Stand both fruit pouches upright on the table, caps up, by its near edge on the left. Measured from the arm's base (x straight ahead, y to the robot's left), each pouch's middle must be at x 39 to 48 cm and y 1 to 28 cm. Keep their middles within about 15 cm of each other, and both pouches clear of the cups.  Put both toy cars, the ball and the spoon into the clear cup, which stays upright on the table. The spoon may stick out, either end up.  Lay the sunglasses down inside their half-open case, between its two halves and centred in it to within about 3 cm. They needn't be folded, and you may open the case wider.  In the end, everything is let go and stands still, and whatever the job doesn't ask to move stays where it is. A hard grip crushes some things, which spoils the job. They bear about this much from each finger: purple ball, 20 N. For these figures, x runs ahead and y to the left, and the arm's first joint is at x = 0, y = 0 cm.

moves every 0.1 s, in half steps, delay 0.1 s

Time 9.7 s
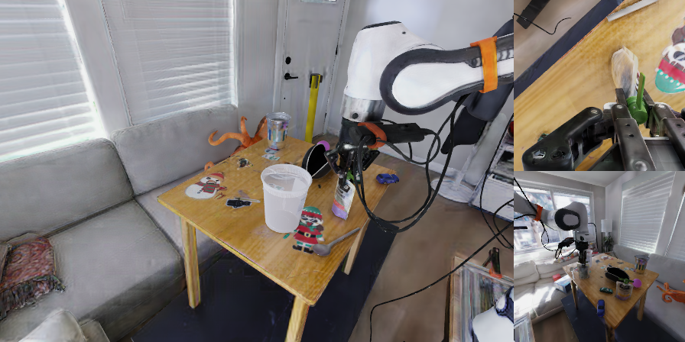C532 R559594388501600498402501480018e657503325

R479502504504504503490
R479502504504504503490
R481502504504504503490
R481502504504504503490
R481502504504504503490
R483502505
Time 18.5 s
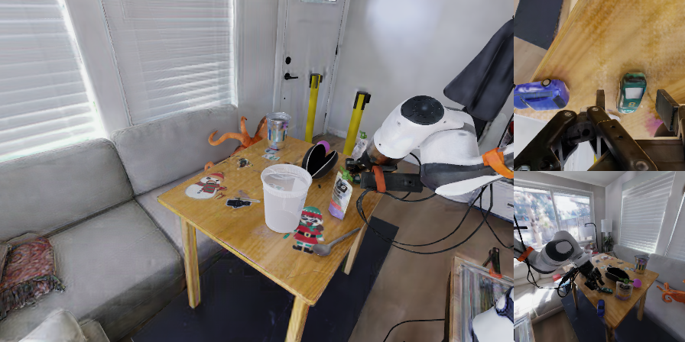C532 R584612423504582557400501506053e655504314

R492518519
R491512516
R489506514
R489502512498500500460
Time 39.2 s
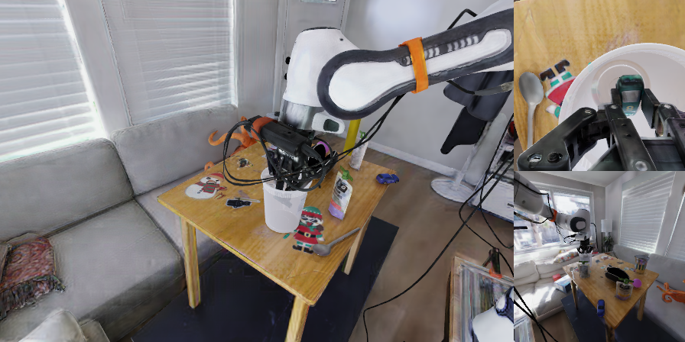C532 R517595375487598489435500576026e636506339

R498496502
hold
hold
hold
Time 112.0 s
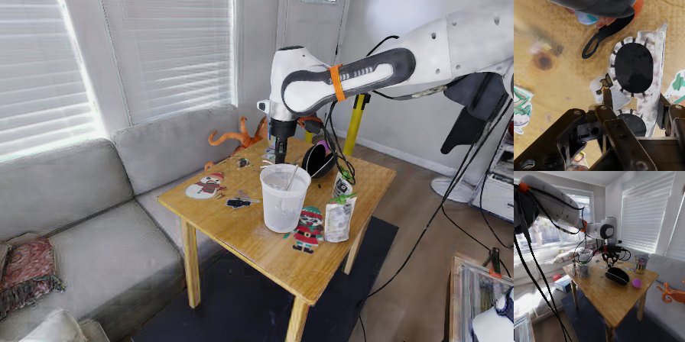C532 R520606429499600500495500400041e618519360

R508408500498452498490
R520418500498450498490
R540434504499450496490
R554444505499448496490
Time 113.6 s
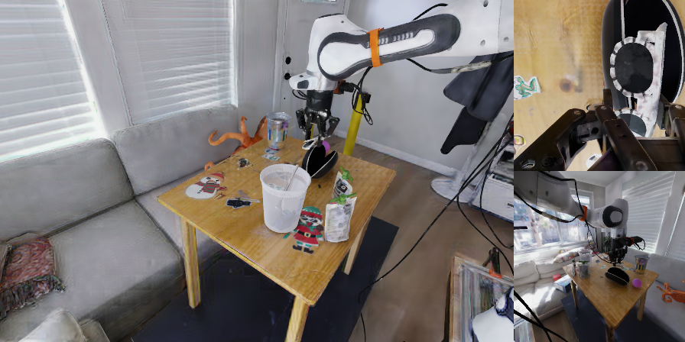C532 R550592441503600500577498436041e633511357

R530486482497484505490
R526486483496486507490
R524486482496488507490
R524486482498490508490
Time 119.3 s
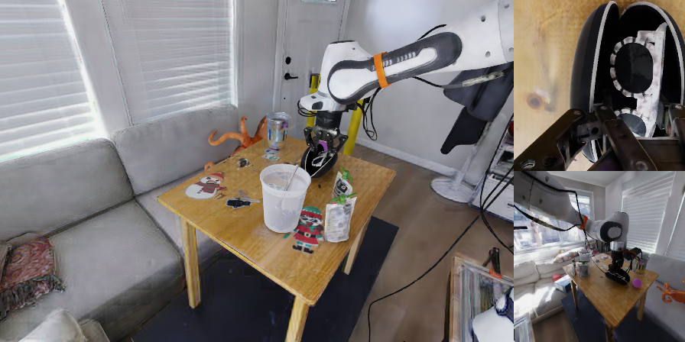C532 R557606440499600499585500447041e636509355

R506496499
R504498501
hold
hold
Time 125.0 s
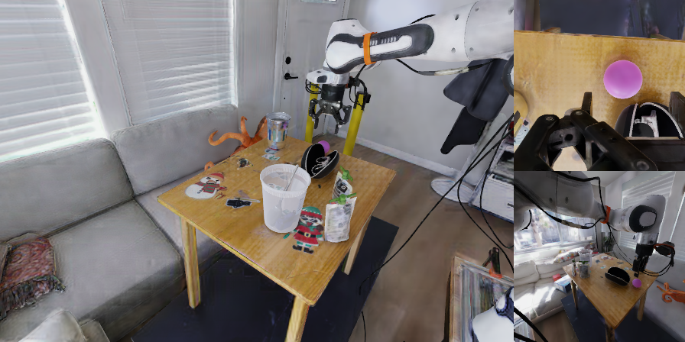C532 R566595471500600499582500443075e631519371

hold
hold
hold
hold
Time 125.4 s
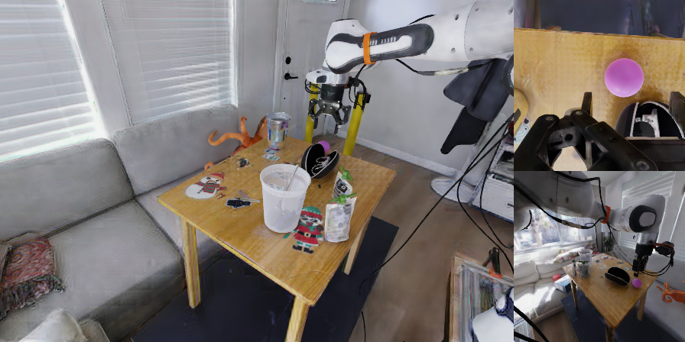C532 R566595471500600499583500444075e631519371

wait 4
R500520498
R500540498
R498558498
R498566500
R498564500
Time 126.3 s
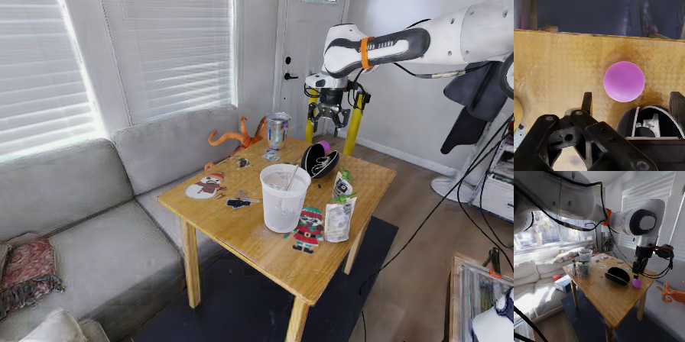C532 R566601471501600498583498444075e631520372

R500554498
R500536498
R501526496
R501522496
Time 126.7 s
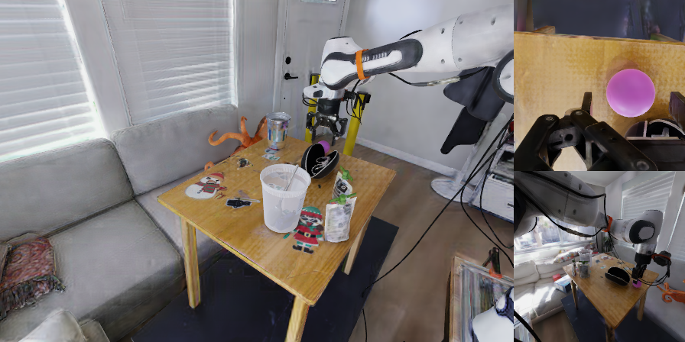C532 R565608471501600497583497444075e630521374

R500522498
R502524498
R502526498
R502528498
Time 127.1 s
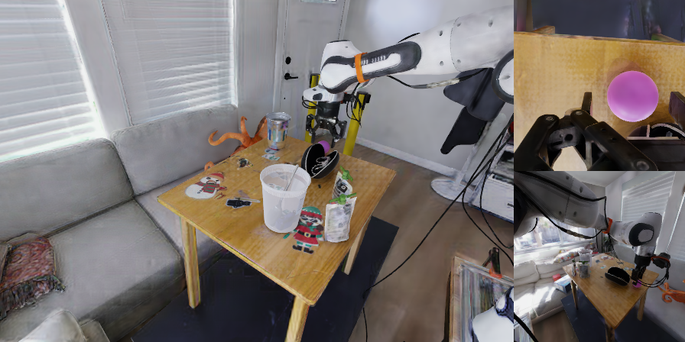C532 R565610471501600497583498444075e630521374

R502522498
R500516498
R500510498
R500506498504502503472
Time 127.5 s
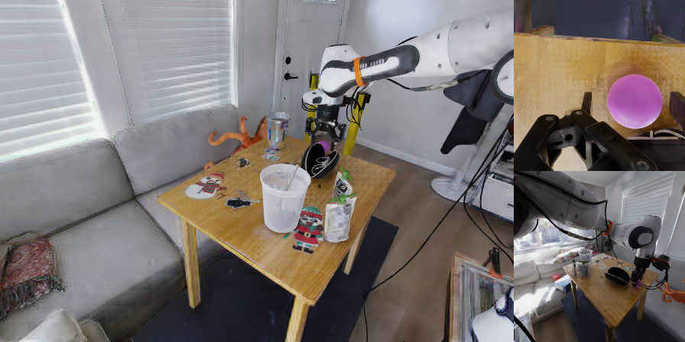C532 R565612471501600497583498444075e630522374

R502506498504502503472
R502506498504502503474
R503504496504502501483
R503502495502502500492
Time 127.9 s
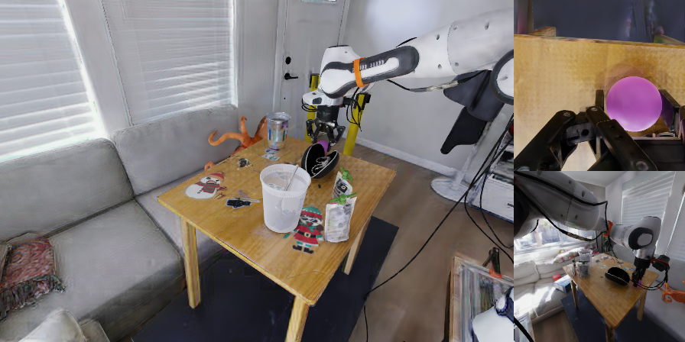C532 R565613471500600498583499444047e630521374

R504498493
R504498493
R503498495
R503498496
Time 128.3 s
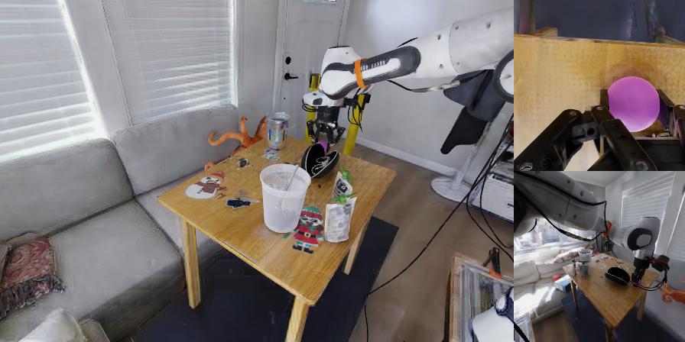C532 R565613471500600499583499444046e630521373

hold
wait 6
R500472500
R500444500
R498400500
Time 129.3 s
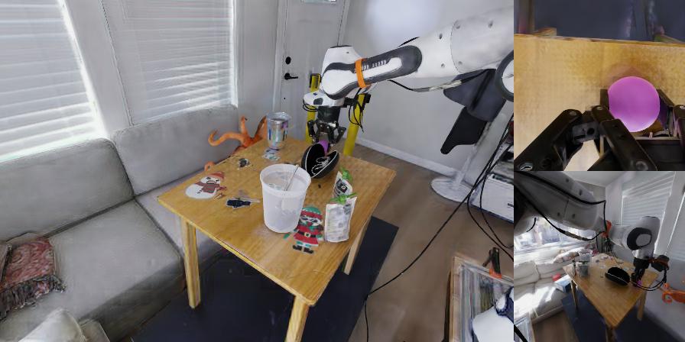C532 R566611471500600500582500443046e631520372

R498366500
R486352479
R474356458
R462394435
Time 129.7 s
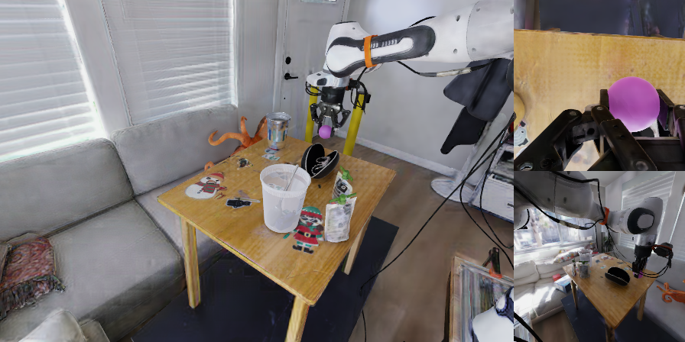C532 R565591468500600500582500443046e632517369

R454432424
R453460417
R469484439
R474490436
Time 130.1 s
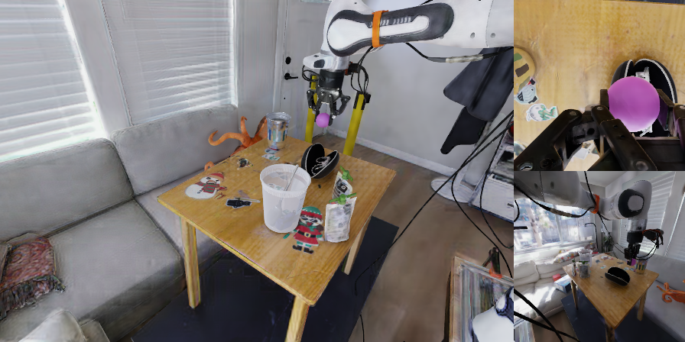C532 R557581458500600501582501443046e632514363

R476488428
R472484417
R479484431
R478482426
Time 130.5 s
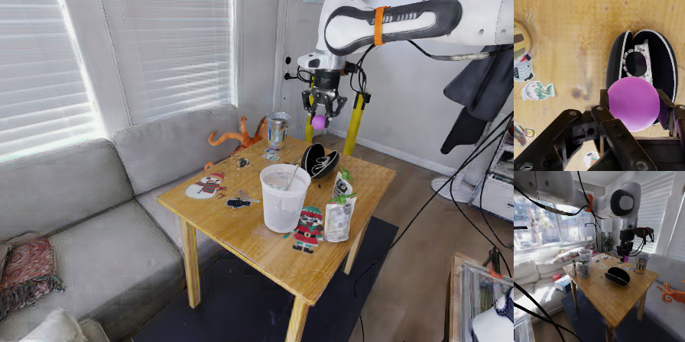C532 R552580448500600500582500443046e633512359

R477482422
R470480415
R477484430
R476484428
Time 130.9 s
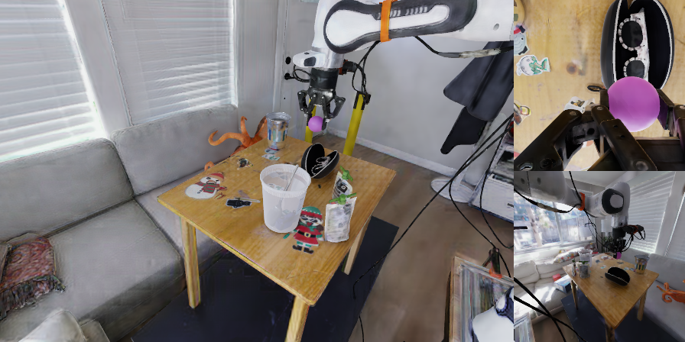C532 R547577438500600500582500443046e634510354

R476482426
R472480417
R477484432
R475482430
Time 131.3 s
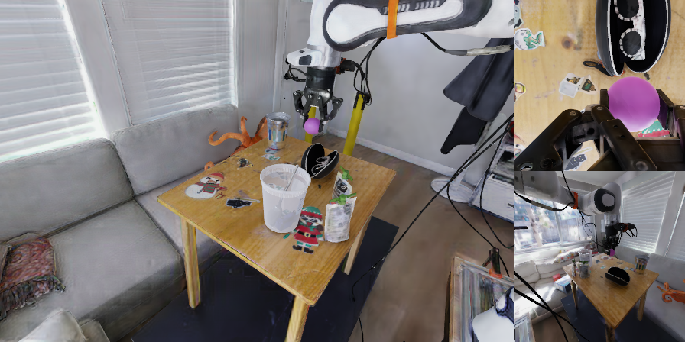C532 R542574428500600501582500443046e634509350

R474482426
R467480418
R475484432
R473482429
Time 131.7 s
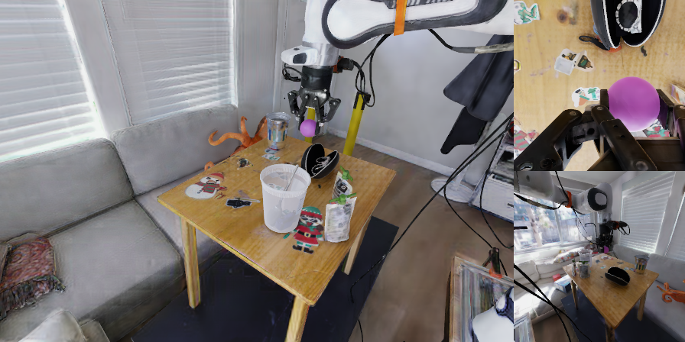C532 R537572417500600501582500443046e635508347

R474482427
R467480418
R474484434
R473482429
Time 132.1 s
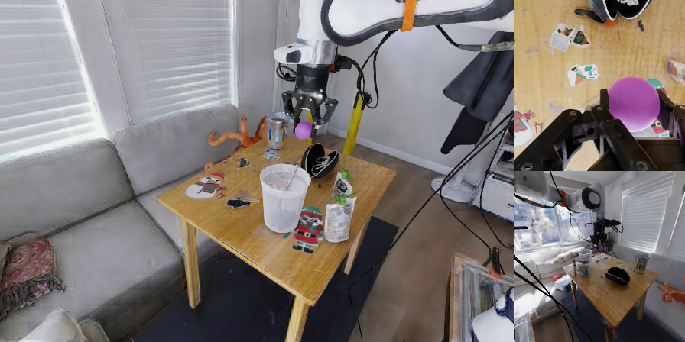C532 R532570407500600501582500443046e635507344

R472480427
R465478418
R472480435
R470478433
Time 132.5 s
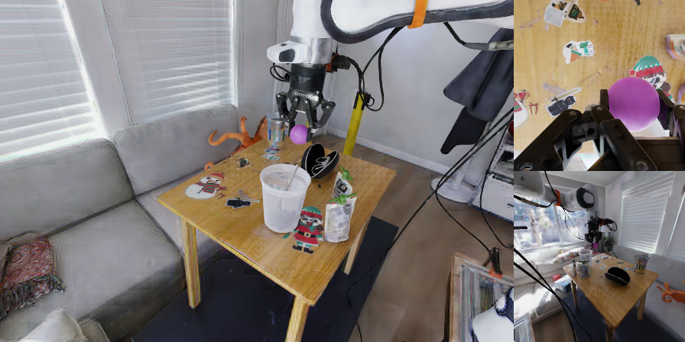C532 R527568397500600501582500443046e634507342

R467474432
R460472423
R465474438
R465488438
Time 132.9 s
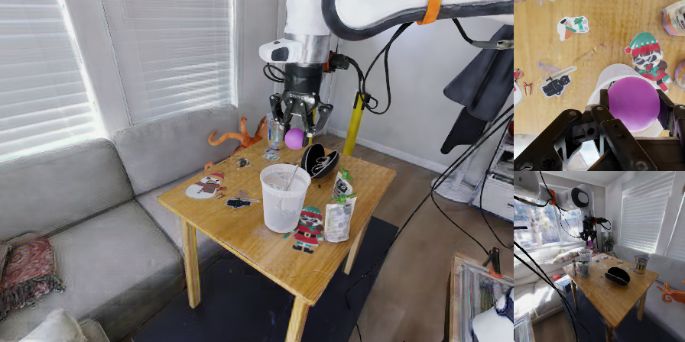C532 R523565386500600501582501443046e634507340

R466502444
R466510446
R467514451
R474512466
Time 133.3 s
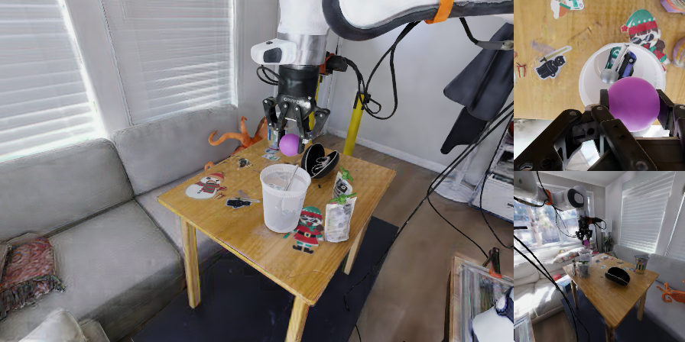C532 R519566377500600501582500443046e633507339

R479518484
R483522495
R486526499
R486526499
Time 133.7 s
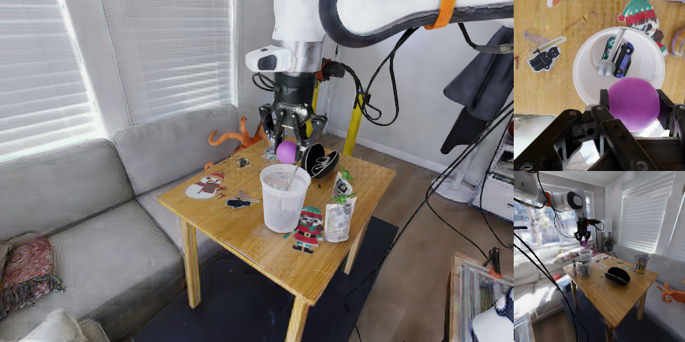C532 R519568375501600500582499443046e632507339

R486526499
R484524499
R484522497
R484520497
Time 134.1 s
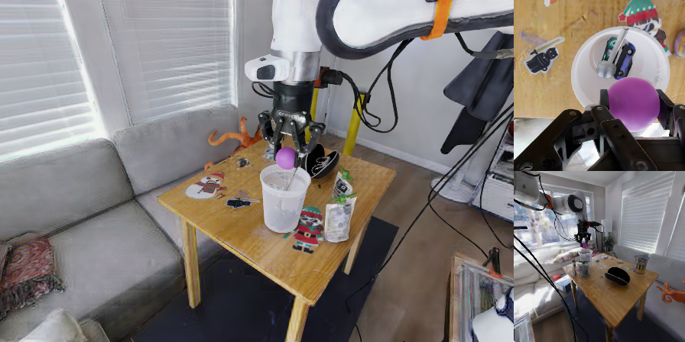C532 R518572375502600500582499443046e632507339

R486514497
R486508499
R486504499
R486502499
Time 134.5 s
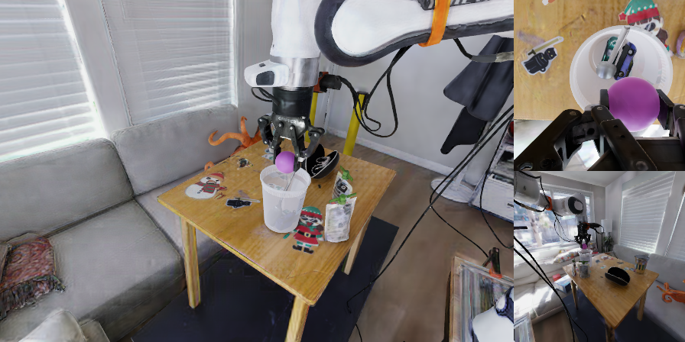C532 R518573375502600500582499443046e632507339

R486502499
R486502499
R488502500
R490502500
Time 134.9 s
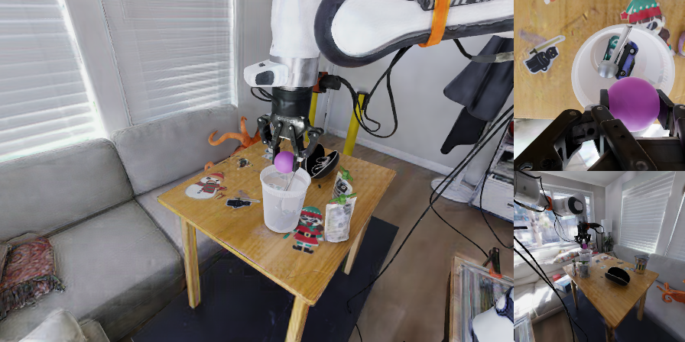C532 R517574375501600500582499443046e632507339

R494500499
R494498499
R496496499
R496496499
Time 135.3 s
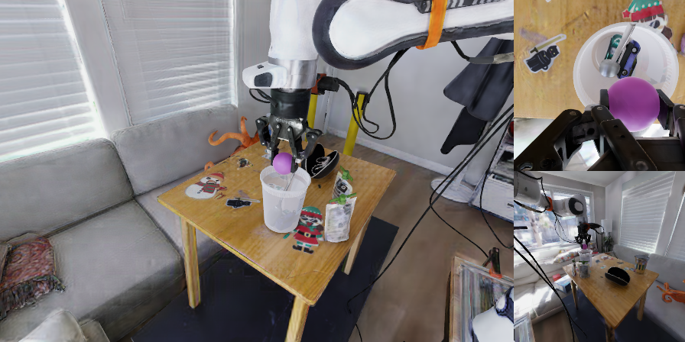C532 R517574375501600500582499443046e631507340

R496496499
R498496500
hold
hold
hold
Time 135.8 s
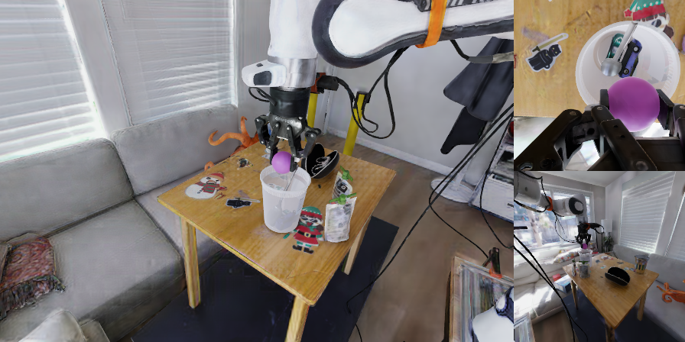C532 R516574375500600500582500443046e631507340

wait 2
R502520498
R502538498
R504558499
R504568499
R506566499
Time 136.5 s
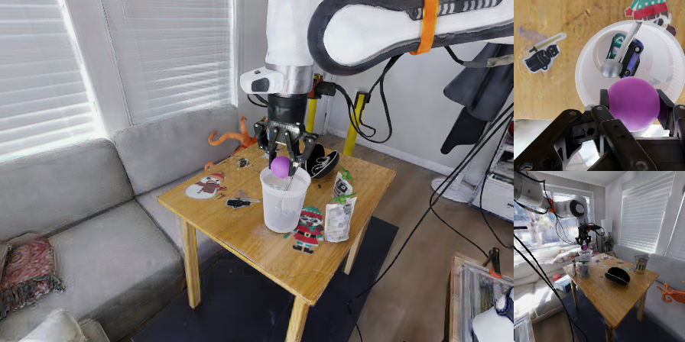C532 R516579375501600499582498443046e630508341

R507556497
R509538498
R509530498
R508524500
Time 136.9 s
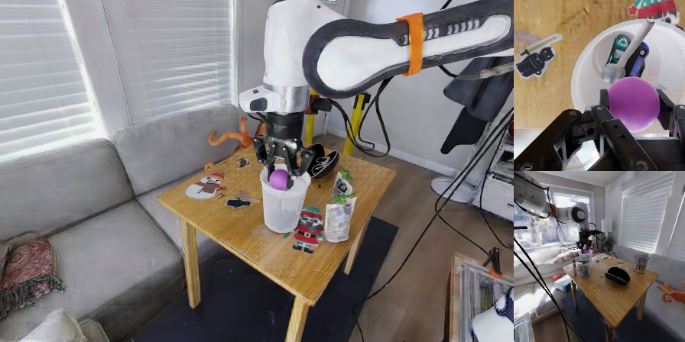C532 R516586375502600498582498443046e629508341

R508524500
R508526500
R508528500
R508528500
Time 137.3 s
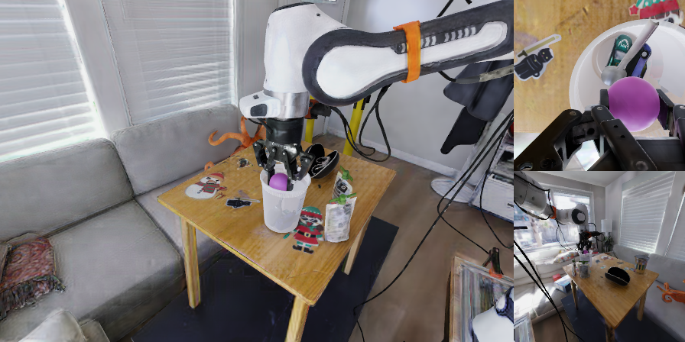C532 R516588375501600498582498443046e629508341

R506524499
R506516499
R506512499
R506508499
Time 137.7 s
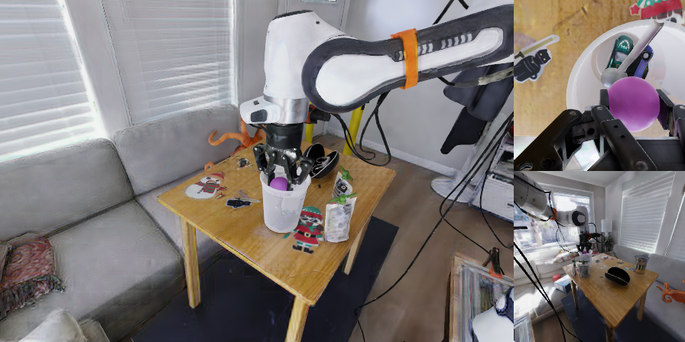C532 R516590375502600498582498443046e629508341

R506508499
R506508499
R508506500
R508502500
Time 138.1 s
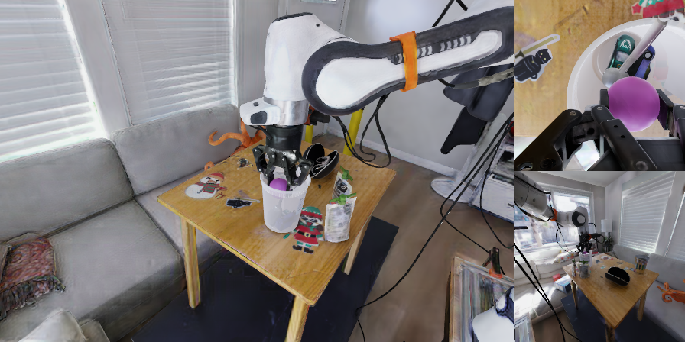C532 R516592375501600498582498443046e629508341

R508498500
R508494500
R504494499
hold
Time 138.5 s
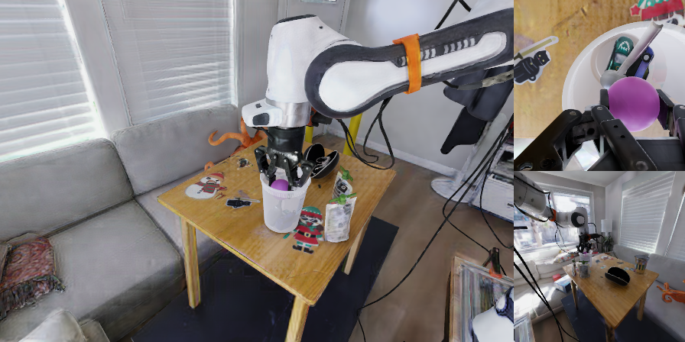C532 R517591374500600499582499443046e630508340

hold
hold
hold
hold
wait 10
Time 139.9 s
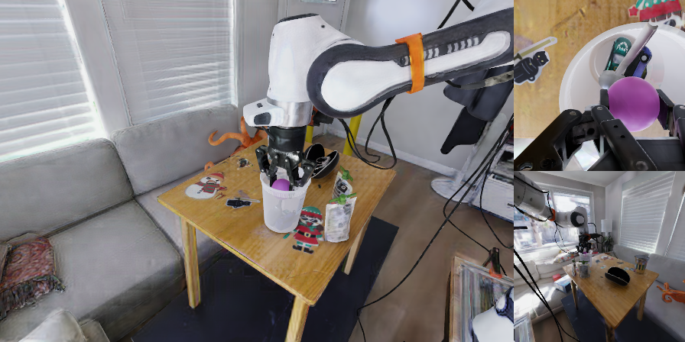C532 R517592374501600499582499443046e631507340

hold
hold
R498498502500500500508
R498498502500500500508
R498498502500500500507
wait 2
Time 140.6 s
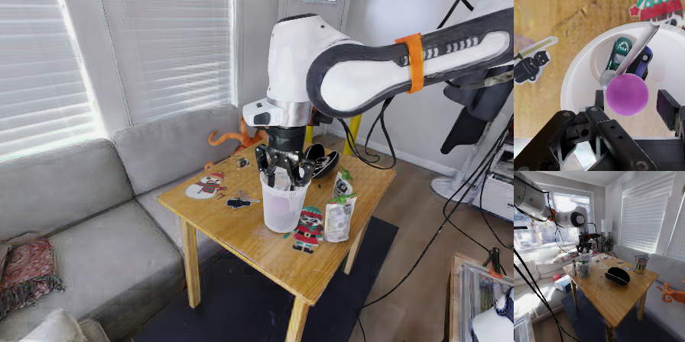C532 R517591374500600499582499443054e631507340

hold
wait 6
R502476500
R502454500
R504416499
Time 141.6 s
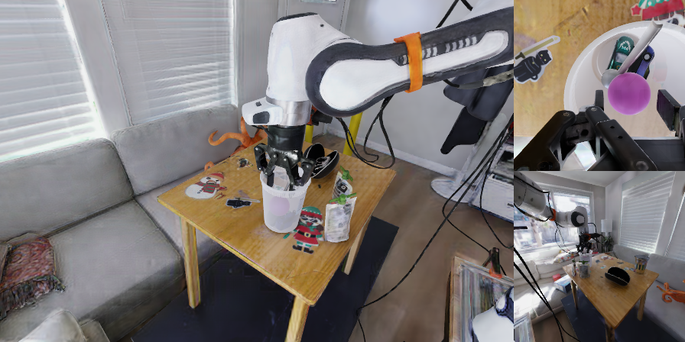C532 R516590375500600499582500443055e630508340

R507390497
R507372495500500500534
R509364496500500500534
R507380493500500498532
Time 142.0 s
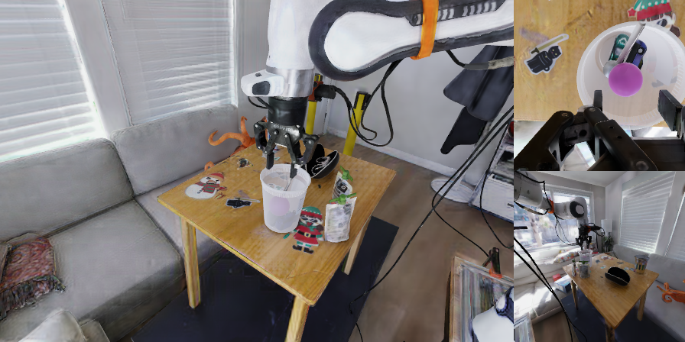C532 R516573375499600500582500443065e631507340

R507400493498500498523
R505440495498500498514
R502472498498500498506
R500494498
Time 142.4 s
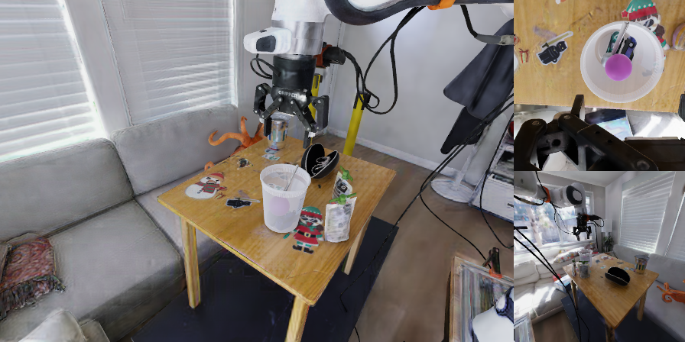C532 R517560375499600500582501443089e631507340

hold
R500504498
hold
hold
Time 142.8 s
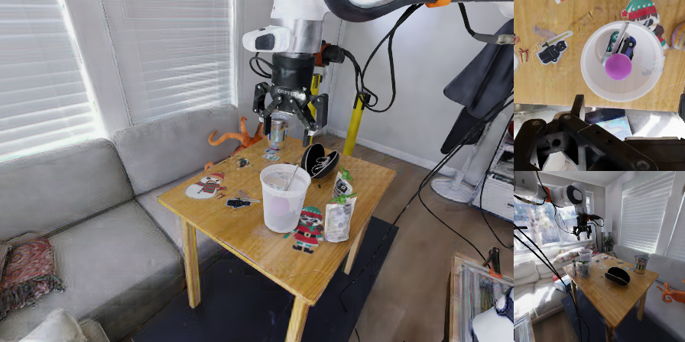C532 R516560375500600499582500443089e630508340

hold
hold
hold
hold
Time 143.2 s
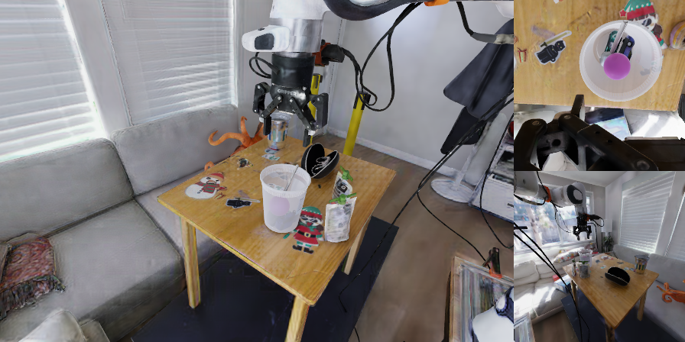C532 R517560375500600499582499443089e630508340

hold
hold
hold
hold
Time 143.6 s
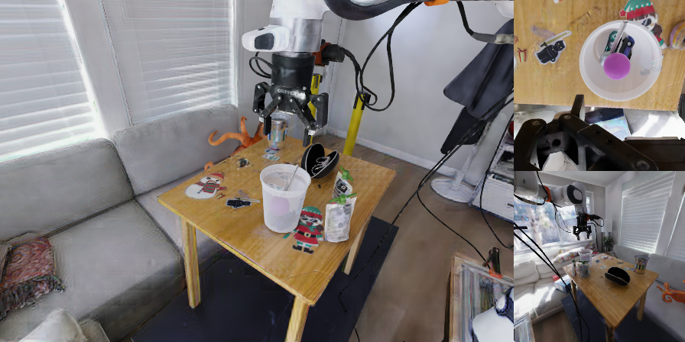C532 R517560375500600499582499443089e630508340

hold
hold
hold
hold
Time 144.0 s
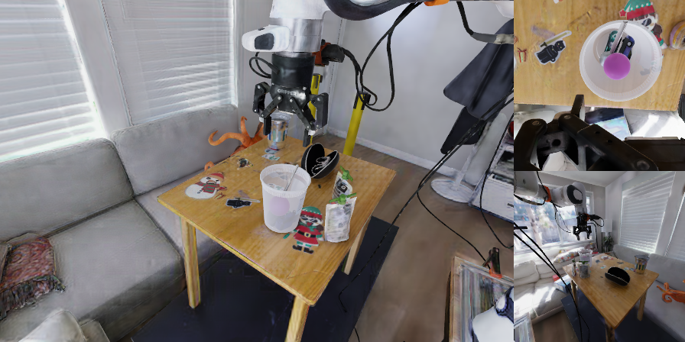C532 R517560375500600499582499443089e630508340

hold
hold
hold
hold
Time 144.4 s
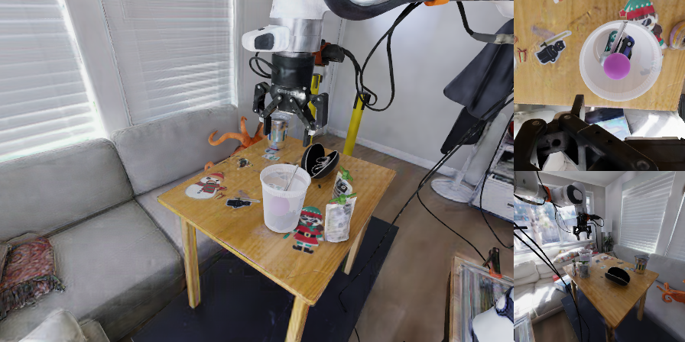C532 R517560375500600499582499443089e630508340

done
